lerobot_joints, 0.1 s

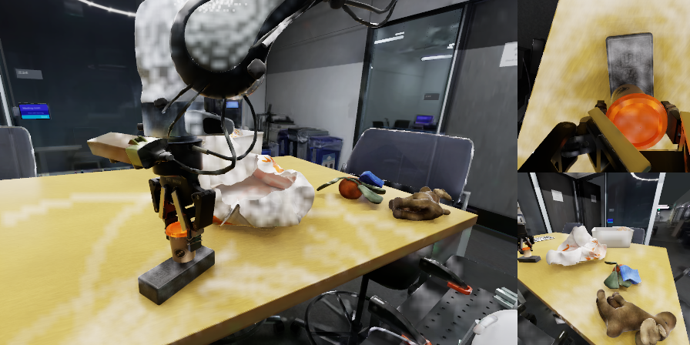R joints 20 20 26 -117 -11 132 126, 405 416 74, -5 -1 -100, 96 28 -5, 52. Camera 29 545 296, 78 -57 -26, -59 -81 4
{"j1.pos": 19.7, "j2.pos": 20.2, "j3.pos": 26.4, "j4.pos": -116.9, "j5.pos": -11.2, "j6.pos": 131.7, "j7.pos": 126.1, "grip.pos": 62}

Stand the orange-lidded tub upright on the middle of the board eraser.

{"j1.pos": 20.9, "j2.pos": 21.1, "j3.pos": 25.3, "j4.pos": -117.6, "j5.pos": -13.5, "j6.pos": 134.9, "j7.pos": 129.0, "grip.pos": 14}
